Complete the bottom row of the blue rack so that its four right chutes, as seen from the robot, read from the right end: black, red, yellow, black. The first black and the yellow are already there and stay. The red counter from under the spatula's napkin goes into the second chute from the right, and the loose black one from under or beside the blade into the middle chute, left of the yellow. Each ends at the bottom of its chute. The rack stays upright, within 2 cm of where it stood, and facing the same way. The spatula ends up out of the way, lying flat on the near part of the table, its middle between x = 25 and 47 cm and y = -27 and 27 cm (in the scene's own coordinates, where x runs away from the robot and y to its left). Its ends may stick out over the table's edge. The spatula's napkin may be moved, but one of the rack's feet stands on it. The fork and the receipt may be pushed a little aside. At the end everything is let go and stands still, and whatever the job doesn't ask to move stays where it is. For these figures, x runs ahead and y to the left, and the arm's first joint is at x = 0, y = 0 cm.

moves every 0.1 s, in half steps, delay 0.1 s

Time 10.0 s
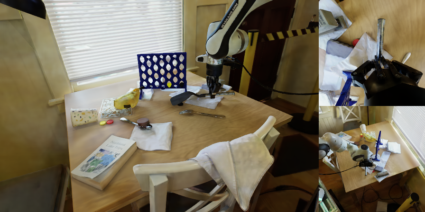C529 R557608455499600498514499401020e608463386

R540472408502488496490
R538472403502486498490
R537472399502482498490
R540472392504480498490
R536472407504484498490
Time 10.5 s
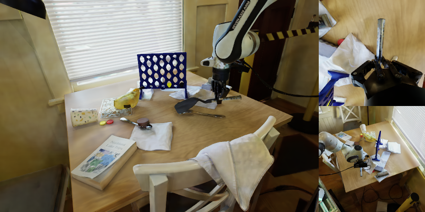C529 R560608441500600498521498402020e610458381

R538472403502484500490
R539474399502482500490
R539476394502480500490
R535474413502484500490
R533482415502486500490
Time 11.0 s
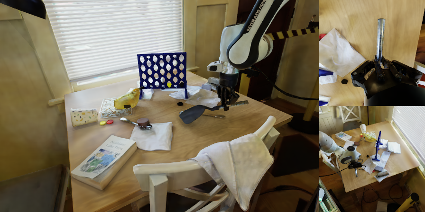C529 R564609424500600498531498405020e613454376

R532488421504488500490
R531490433504490500490
R529496437502492500490
R524498444
R521498454
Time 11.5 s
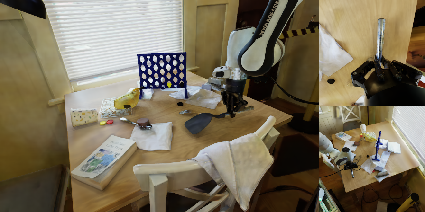C529 R567612415500600499536499407020e614452373

R518500460
R516502465
R513502471
R512504477
R510506483
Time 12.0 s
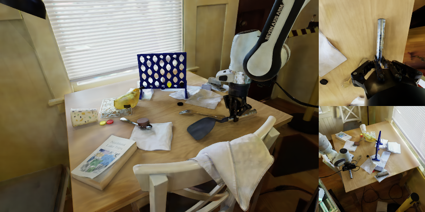C529 R568614411500600499538499408020e613452373

R510506485
R509506487
R509502487
R509502487
R509500487500504500514
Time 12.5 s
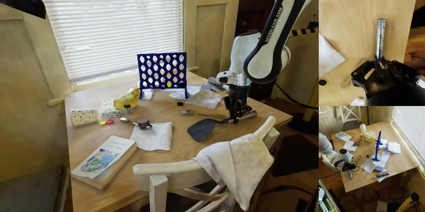C529 R568615411500600499538499408020e613453373

R509498487500504500512
R509496487500504500532
R511494487500504500525
R511494487500504500517
R511494489500504500508
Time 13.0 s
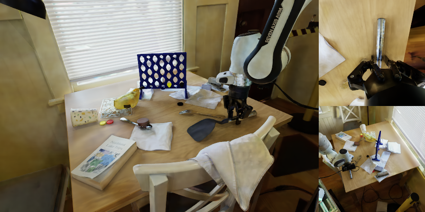C529 R568615410500600499538499408048e612453373

R511494487
R511494487
R509492489
R507492491
R505490494
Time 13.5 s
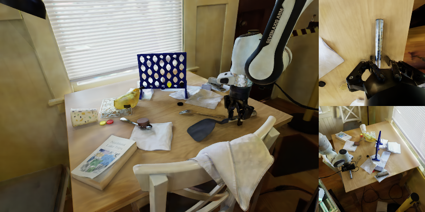C529 R569616410500600499537499407052e612453373

R500488496
R500490498
R500492498
R500496498
hold
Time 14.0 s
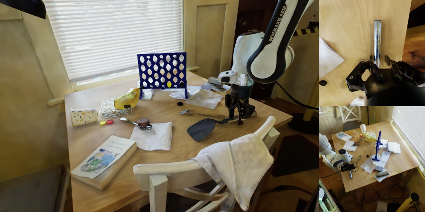C529 R569614409499600500536500407052e614452373

hold
hold
hold
hold
hold
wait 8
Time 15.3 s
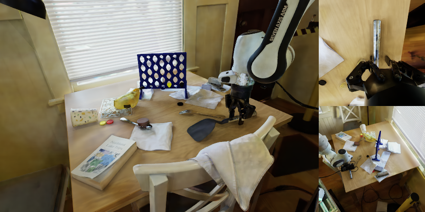C529 R569614409500600499536499407052e614452372

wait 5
R498488502
R498472500
R496452502500504500500
R492432501500506500500
R483430506502518502500
R477436512502528502500
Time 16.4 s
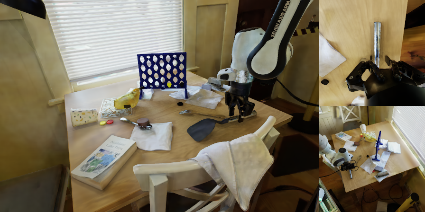C529 R568609410501600500534499406052e616450370

R470456521500540502500
R463474526500548502500
R458486534500552502500
R454494535500554502500
R452502537498556500500
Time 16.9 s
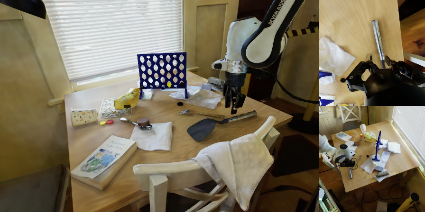C529 R563603415500600501506501400052e618449368

R448508537498558500500
R446510537498558500500
R446512537498558502500
R446512537498558502500
R446510539498558502500
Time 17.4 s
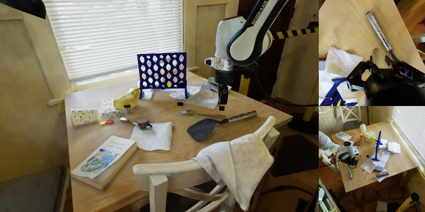C529 R555603422500600501471501404052e613452370

R446510539496558502500
R446510539496558502500
R446510539496558502500
R446510539498558502500
R446512537498558502500
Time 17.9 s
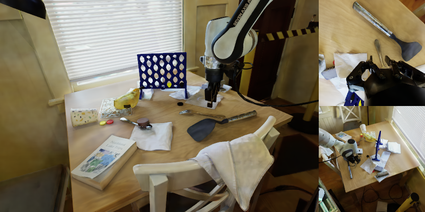C529 R546603430500600501439501420052e607456371

R444512536498558502500
R444512536498558502500
R444512538498558502500
R446512539496558502500
R446512539496558502500
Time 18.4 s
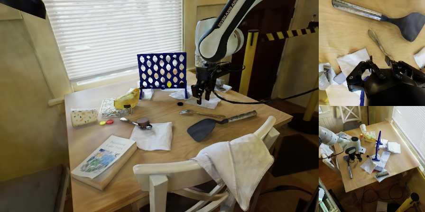C529 R538603437500600502415501447052e600461372

R446514539496558502500
R444514538498558502500
R444514538498558502500
R444514538498558502500
R444514538496558502500
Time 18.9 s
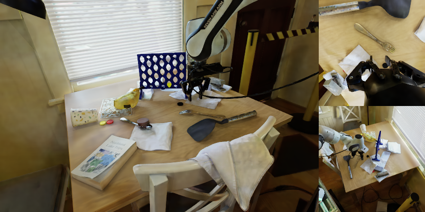C529 R530602444501600502402501480052e594467373

R444516538496558502500
R444522538496552502500
R443528540496548502500
R446536537496534504500
R452542531496522504500
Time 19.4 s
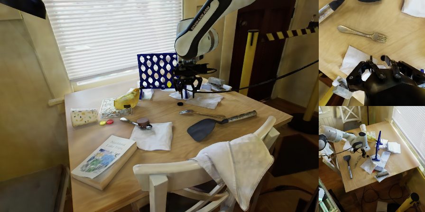C529 R522603450501600502400501508052e589474374

R461542526496514504500
R470538521496510504500
R476534520496506504500
R478530516494506503500
R481528512493504505500
